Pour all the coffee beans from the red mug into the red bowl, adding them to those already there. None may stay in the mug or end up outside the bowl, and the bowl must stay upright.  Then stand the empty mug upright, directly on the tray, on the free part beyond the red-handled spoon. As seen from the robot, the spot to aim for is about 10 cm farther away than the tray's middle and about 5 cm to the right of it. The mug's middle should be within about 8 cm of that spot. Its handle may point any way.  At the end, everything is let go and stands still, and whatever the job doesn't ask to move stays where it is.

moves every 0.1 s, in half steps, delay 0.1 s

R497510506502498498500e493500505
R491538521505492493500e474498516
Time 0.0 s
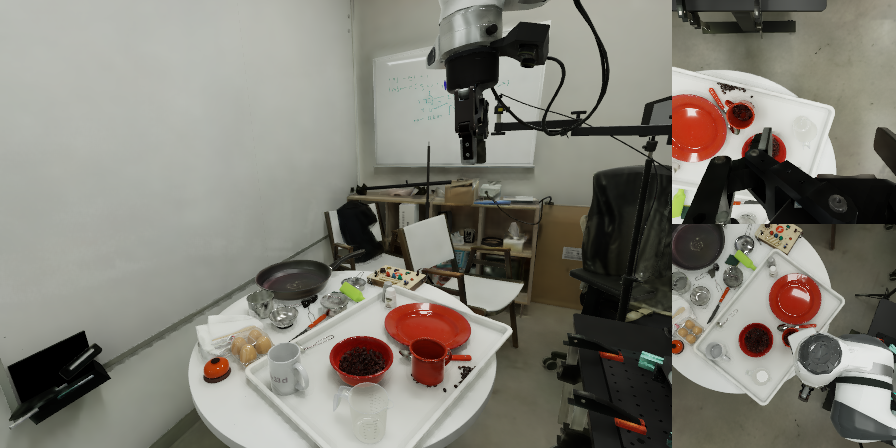C516 R554521382504599487447491416088e666454357

R482582545512484484500e444496532
R473636568521472475500e408498547
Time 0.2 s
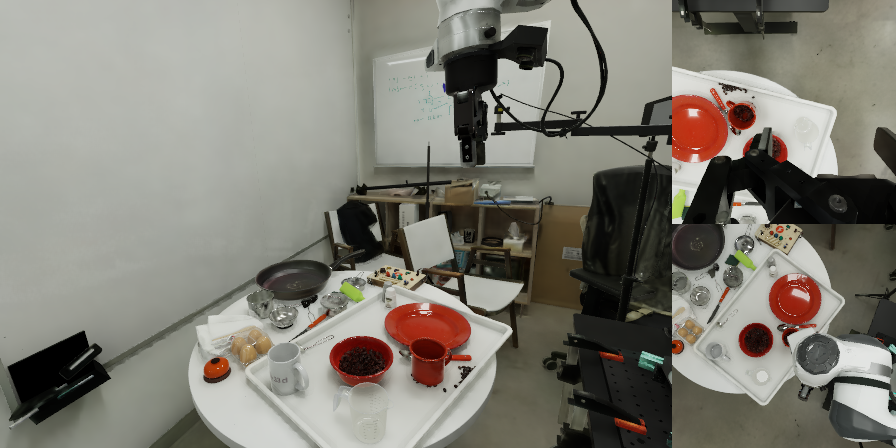C516 R554524384507599489449494414088e663454358

R464686588528458466500e371504560
R461726594530446457500e337516565
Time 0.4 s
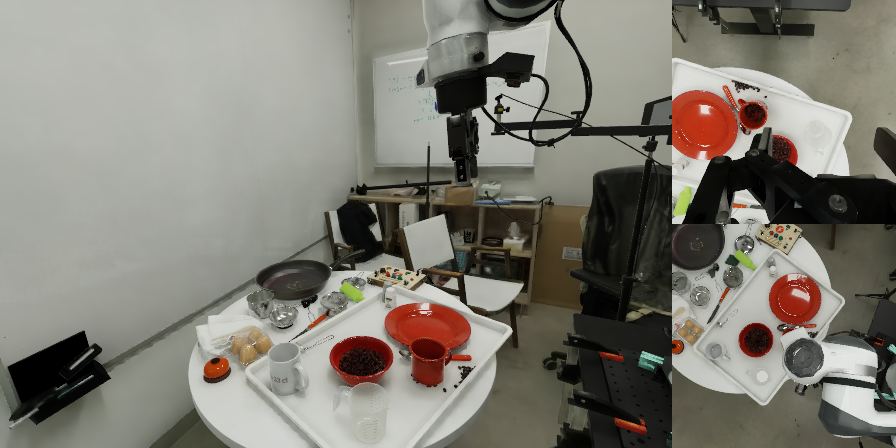C516 R553535390515599497456504410088e657454362

R462754594532434451500e313534562
R469686565521448463500e356530542
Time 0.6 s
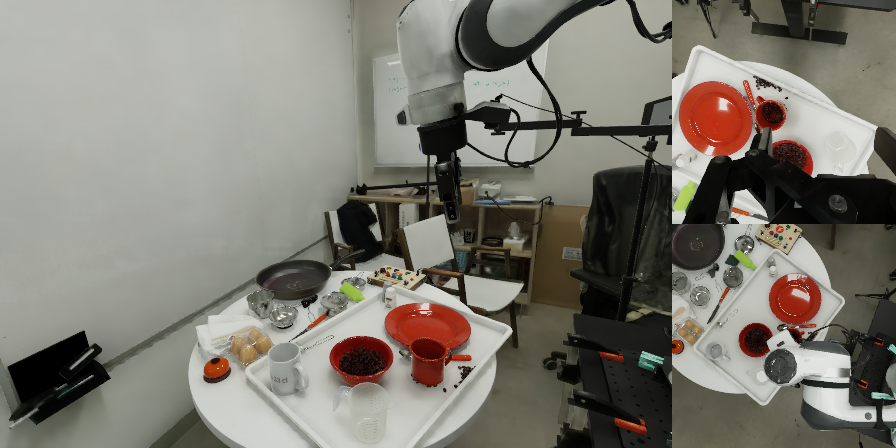C516 R551553397527596509471517406088e645455366

R476692560521440461500e351546533
R482696563523430459500e349562519
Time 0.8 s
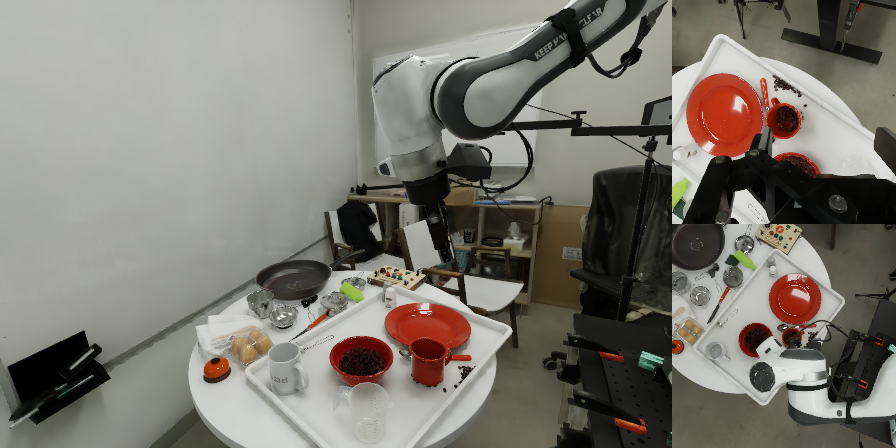C516 R550570401536592517485524404088e634458369

R489714564524416452500e339580506
R497730555521410449500e334596495
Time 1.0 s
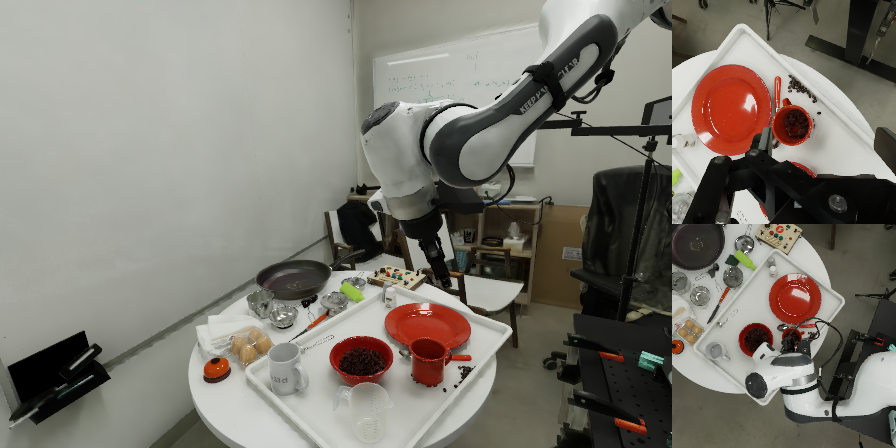C516 R550584406541586531507531405088e623463370

R506724544517412447500e345606485
R511694535514420452500e368602478
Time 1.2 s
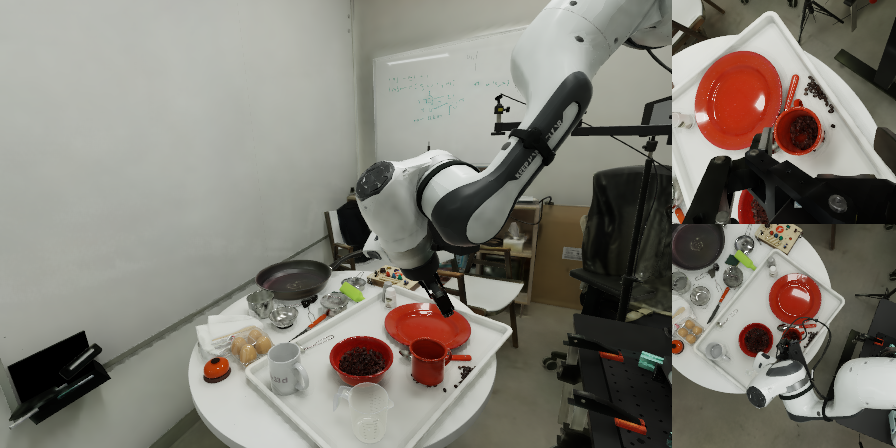C516 R551602409544578545533533411088e611470370

R510650527509434460500e402586477
R501594522504454473500e437560480
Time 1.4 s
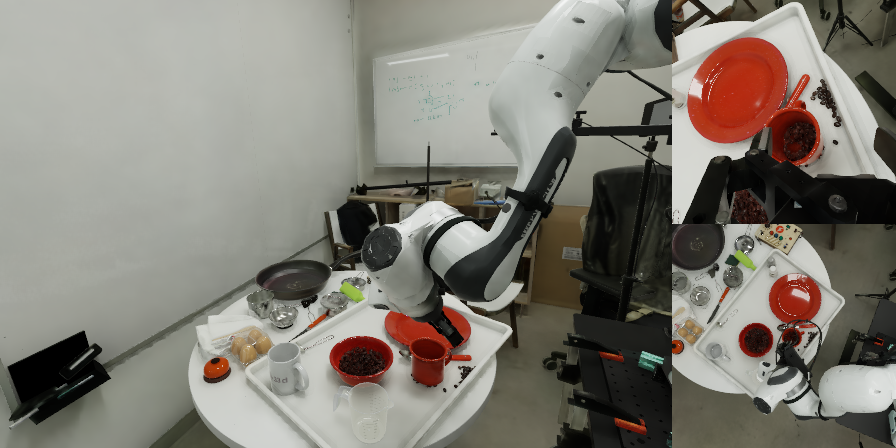C516 R554616410544571555552530420088e603477368

R490542517502472486500e468532488
R480508517499484496500
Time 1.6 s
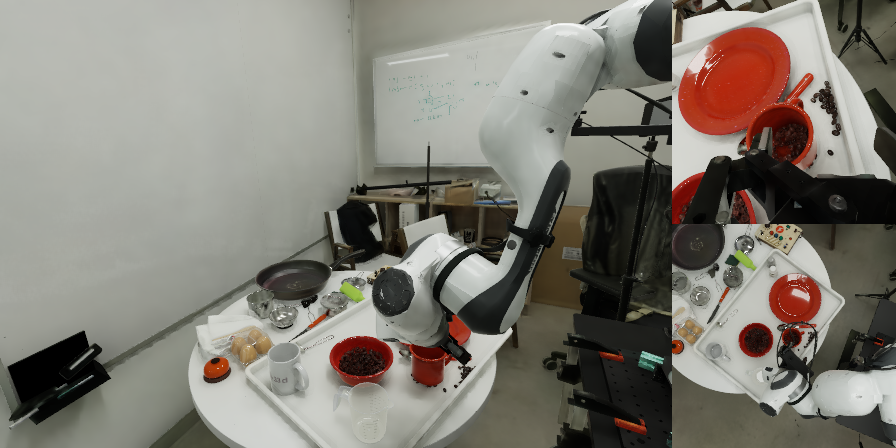C516 R555623411543568559560527425088e599481367

R478490515500492500500
R480488513
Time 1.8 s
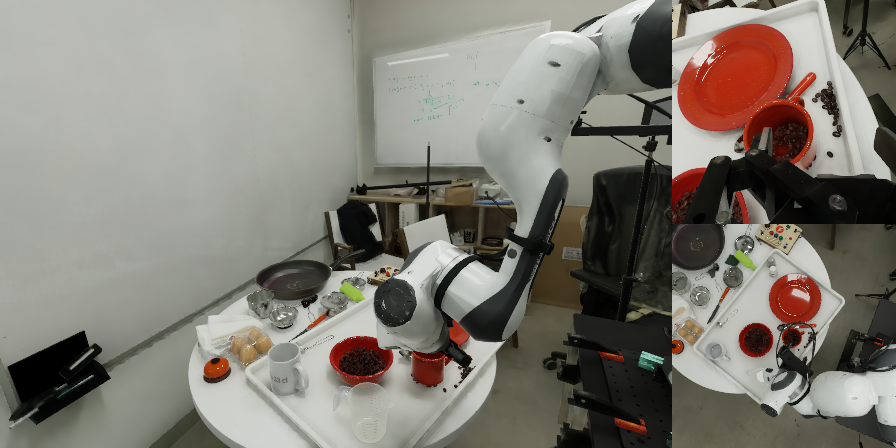C516 R555623411543568560562526426088e598482367

R483490510
R487492508
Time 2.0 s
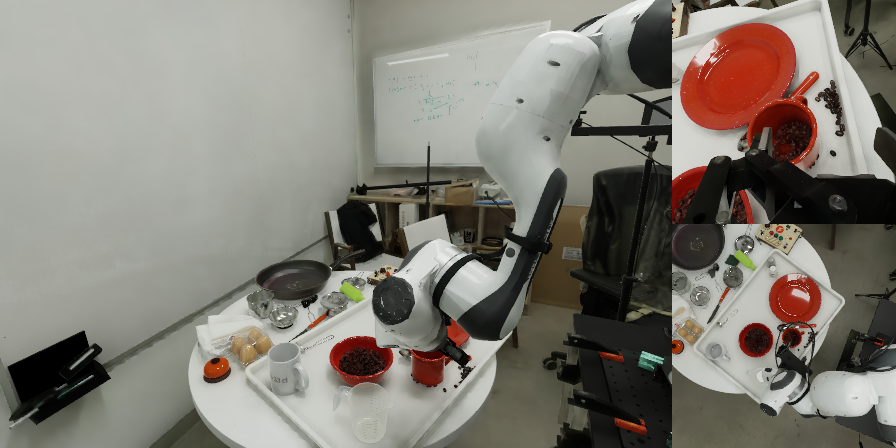C516 R554623412542568560562526426088e598482367

R491492505
R494494503
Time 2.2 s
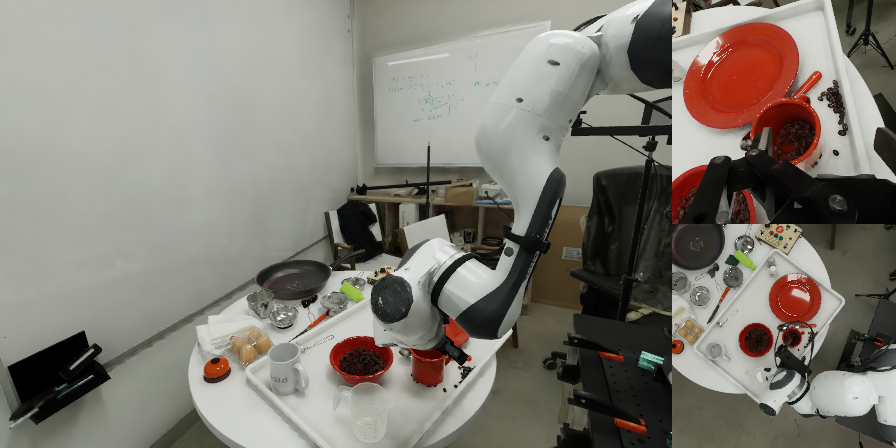C516 R553622412542568560563527427088e598482367

R496496501
hold
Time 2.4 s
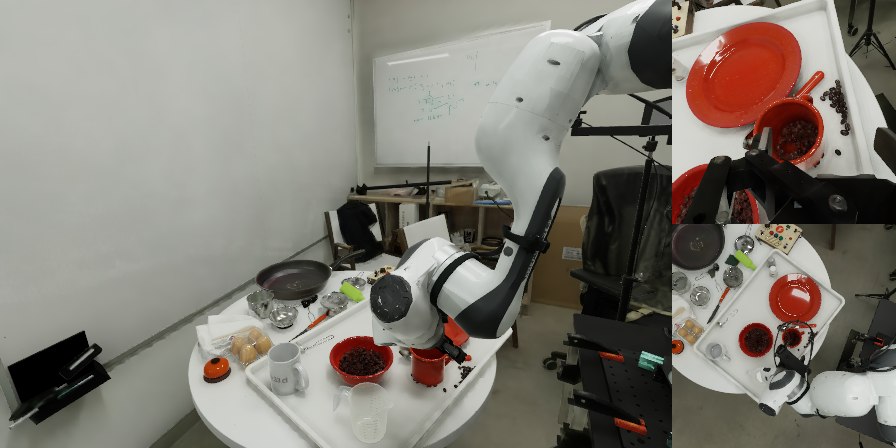C516 R553622412542568561563527427088e598482367

hold
hold
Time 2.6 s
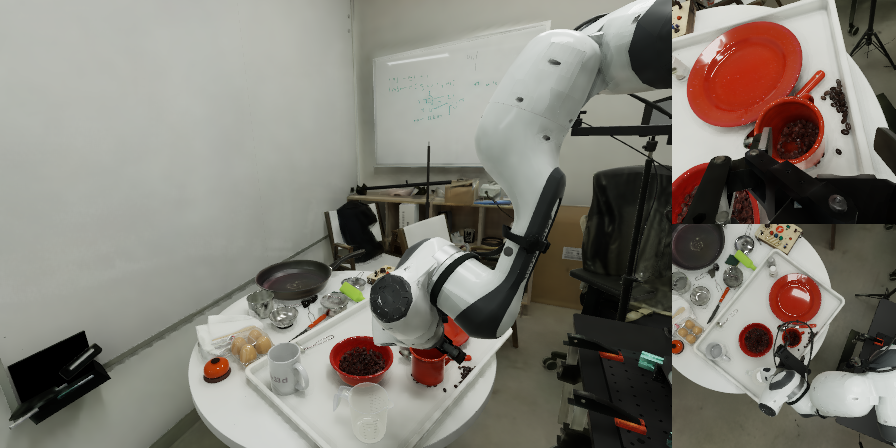C516 R552622412541568561563527427088e598482367

hold
R515518518500500500460
R527540535500500500460
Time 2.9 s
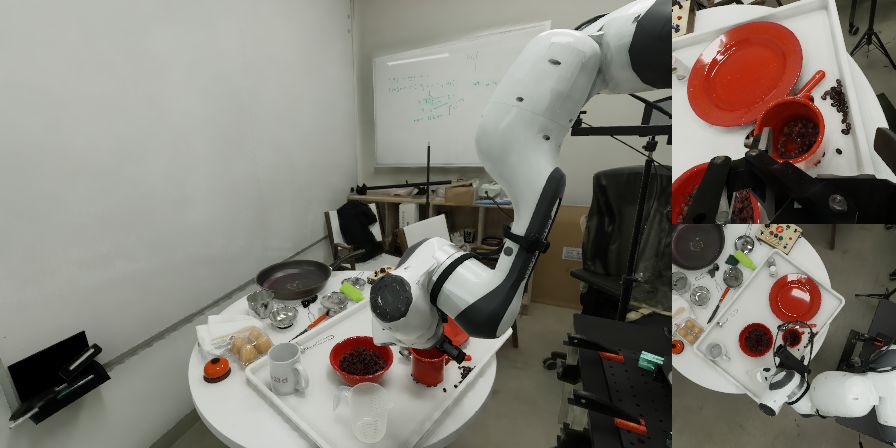C516 R552622413541568561563527427086e598482367

R529540532500500500460
R535564534498502500466
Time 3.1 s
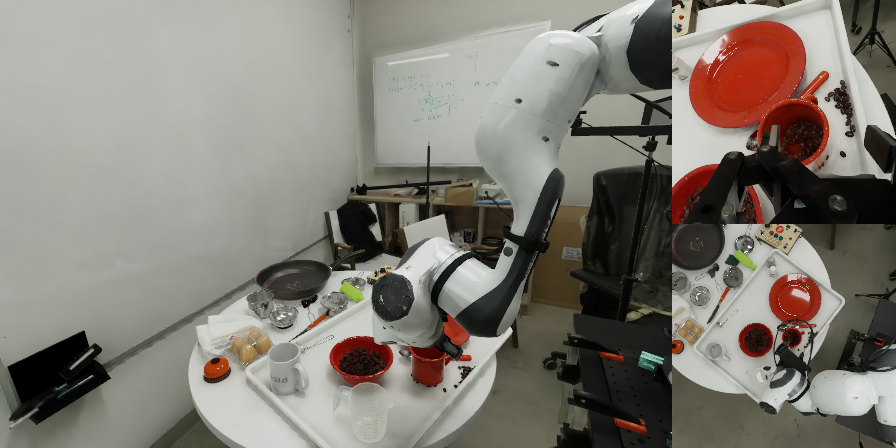C516 R554623416540568561564527428064e597482367

R533580532498502500476
R526570525500502500486
